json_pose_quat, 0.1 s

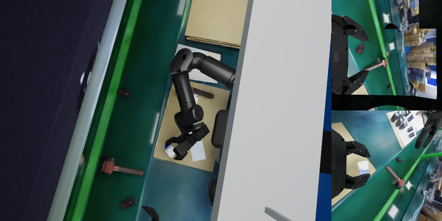R 261 124 188, 36 47 -81, 79 -61 0, 68. L 374 454 242, 75 -31 -59, -37 -93 1, 108. Camera 297 104 1308, 4 -17 -98, -98 -22 0
{"right": {"position": [0.261, 0.124, 0.188], "rotation": [0.136, -0.854, -0.419, -0.279], "gripper": 0.068}, "left": {"position": [0.374, 0.454, 0.242], "rotation": [0.091, 0.875, -0.166, 0.445], "gripper": 0.108}}

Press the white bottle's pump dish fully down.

{"right": {"position": [0.261, 0.124, 0.185], "gripper": 0.025}}
